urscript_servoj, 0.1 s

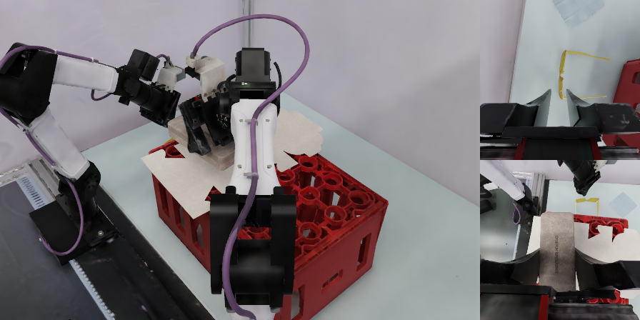R joints 48 96 99 -47 -38 -29, 210 75 290, -9 83 -55, 100 9 -2, 67. L joints 19 75 41 -13 4 5, 312 404 100, 68 15 -72, 21 -98 0, 34. Camera -179 -491 817, 49 58 -65, 77 -64 1
servoj([0.8400, 1.6745, 1.7194, -0.8150, -0.6669, -0.5084]) # right
rq_move(58) # right
servoj([0.3258, 1.3064, 0.7087, -0.2208, 0.0743, 0.0959]) # left
rq_move(154) # left

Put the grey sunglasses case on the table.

servoj([0.8397, 1.6693, 1.7236, -0.8070, -0.6674, -0.5034]) # right
rq_move(177) # right
servoj([0.3258, 1.3064, 0.7088, -0.2217, 0.0743, 0.0959]) # left
rq_move(152) # left
